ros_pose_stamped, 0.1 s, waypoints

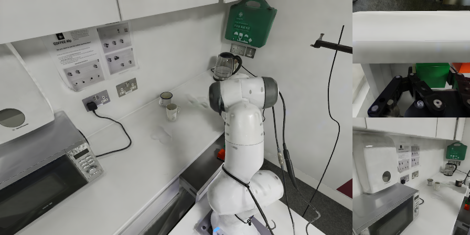R 248 -434 -132, 23 3 -97, -3 100 2, 51. Camera -16 332 770, 54 -51 -67, -70 -72 -1
pose: {position: {x: 0.2481, y: -0.4338, z: -0.1325}, orientation: {x: -0.015, y: 0.993, z: 0.011, w: 0.116}}
gripper: {position: 0.0513}

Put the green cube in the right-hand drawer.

pose: {position: {x: 0.2399, y: -0.4370, z: -0.1567}, orientation: {x: -0.015, y: 0.994, z: 0.004, w: 0.104}}
gripper: {position: 0.0113}
